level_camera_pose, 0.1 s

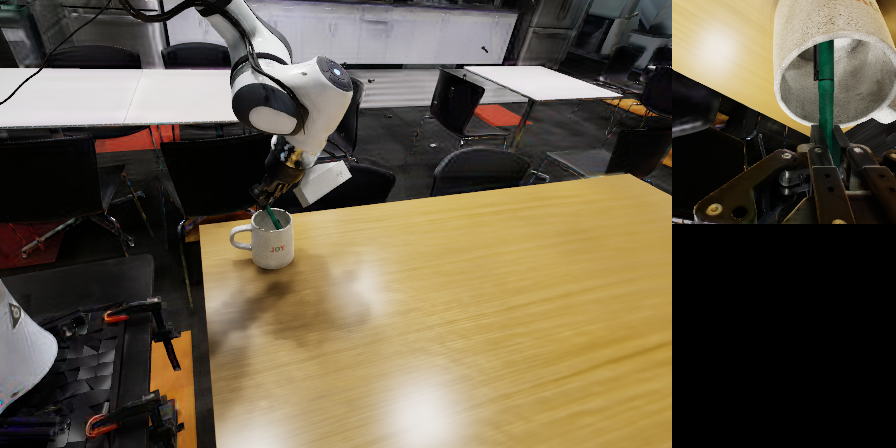R -116 447 671, -36 89 28, -58 2 -82, 10. Camera 579, 5 59 81, 100 -9 0
R471612418464589528442502418010

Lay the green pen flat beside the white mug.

R467598420463589527441500419000
